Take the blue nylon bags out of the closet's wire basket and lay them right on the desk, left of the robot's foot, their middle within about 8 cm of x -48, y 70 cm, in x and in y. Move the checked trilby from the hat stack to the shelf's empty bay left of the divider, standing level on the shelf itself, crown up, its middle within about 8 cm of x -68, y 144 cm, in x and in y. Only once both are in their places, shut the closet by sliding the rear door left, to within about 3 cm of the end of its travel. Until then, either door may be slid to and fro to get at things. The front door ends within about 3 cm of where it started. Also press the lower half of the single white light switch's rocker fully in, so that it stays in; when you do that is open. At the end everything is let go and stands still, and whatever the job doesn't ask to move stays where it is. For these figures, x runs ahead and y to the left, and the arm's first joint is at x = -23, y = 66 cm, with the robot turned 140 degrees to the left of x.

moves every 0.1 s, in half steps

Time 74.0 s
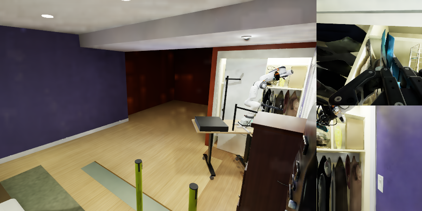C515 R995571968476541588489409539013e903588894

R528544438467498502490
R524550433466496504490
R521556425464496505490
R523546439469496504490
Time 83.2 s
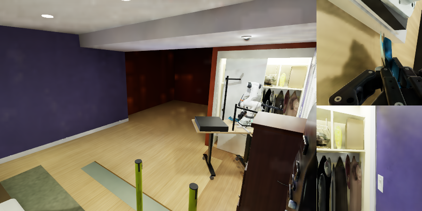C515 R854751932435564458438424481013e898595928

R508534539505504493490
R508532539506504492490
R508532539506504492490
R509532540506504492490
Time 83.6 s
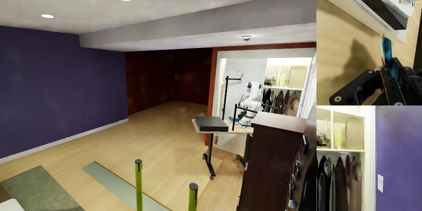C515 R854752932435563459438424481013e899595929

R509532540506502492490
R509532540506502492490
R518526548514494495490
R528520553520488498490
R531516556523486499490
R534518553523486499490
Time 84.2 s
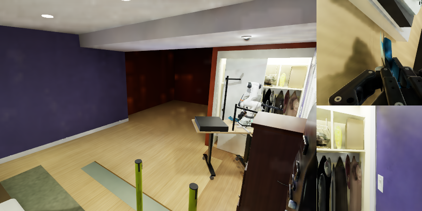C515 R855752934436565460440425473013e899595929

R534518547520486498490
R536518540517486498490
R535518539516488500490
R536520538514488501490
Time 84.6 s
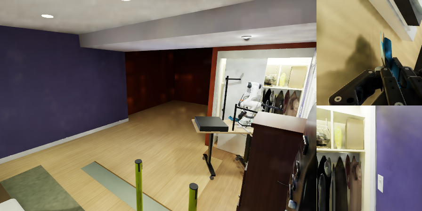C515 R857753937437567461442426465013e899595929

R531522534514490501490
R524522530513490502490
R520522525508492501490
R518520524506494500490
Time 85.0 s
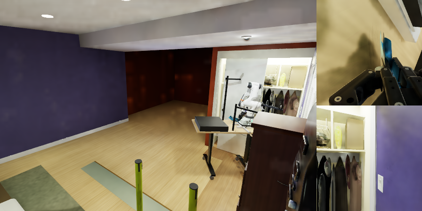C515 R858754938437568462445427460013e900596929

R517518525504496499490
R516516524
R516516524
R516516524
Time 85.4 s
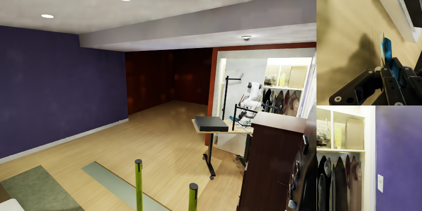C515 R858754938437568462446427459013e901596929

R516516524
R514516522
R514514522
R514514522502500496527
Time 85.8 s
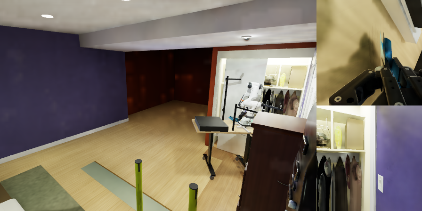C515 R859755938437568461446427459013e901596930

R514514522502500496527
R514514522502500496527
R509510516501500499517
R504506510500500500508
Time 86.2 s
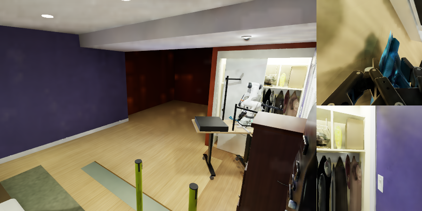C515 R860756940438569463445428458041e902597931

hold
hold
hold
R500496497
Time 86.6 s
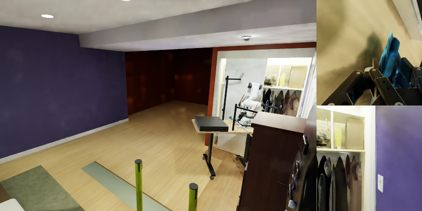C515 R860757941438569463445428458041e903598932

R500496497
R500496497
R500496497
R500496497
R500496497
R500496497
R500496497
R500496497
R500496497
R500496497
R500496497
R500496497
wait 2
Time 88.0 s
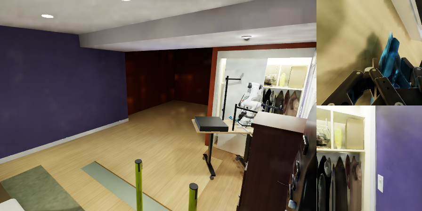C515 R860756941438569462445428458041e902597931

hold
R512486508
R523470517
R535456525
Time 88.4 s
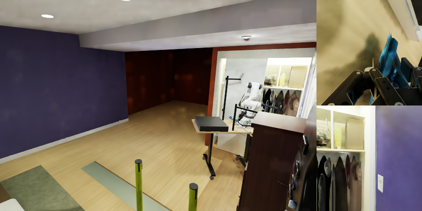C515 R862754941438569462445428458041e901596929

R543448531
R547446535
R550446536
R538462528
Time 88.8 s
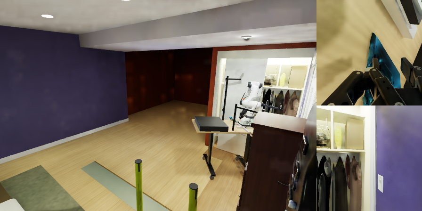C515 R867746944439569462445428457041e897592922

R526478520
R513492512
R508500509
R507502507
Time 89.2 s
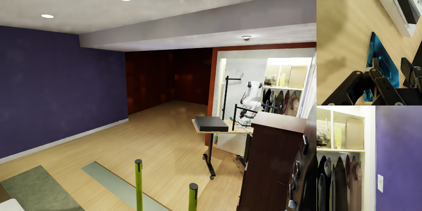C515 R869744946439570462444429457041e895591919

R504504507
R500504506
R496504504
R494504502
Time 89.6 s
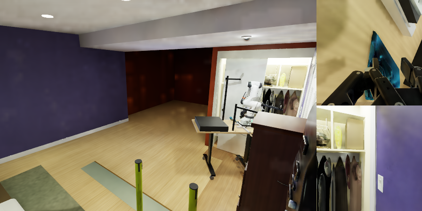C515 R870744946439570463444428458041e896591920

R496504501
R497502500
hold
hold
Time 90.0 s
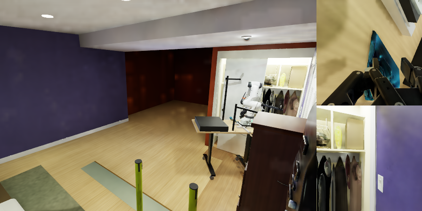C515 R869745946438569462445428458041e897591920

hold
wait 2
R533478510505514503515
R565456522512528508515
R593436530518542511512
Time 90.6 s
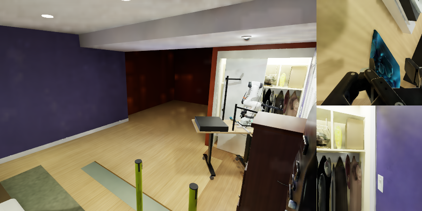C515 R874743948435568467444427460054e898591918

R607422536520550514500
R608412538523554514500
R601408539525554513500
R597402537524556508500
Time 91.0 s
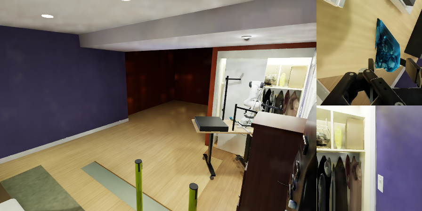C515 R892732952425565491440426469055e897588909

R596396533522556507500
R596386527521556503500
R596378521520556498500
R598370517519556497500
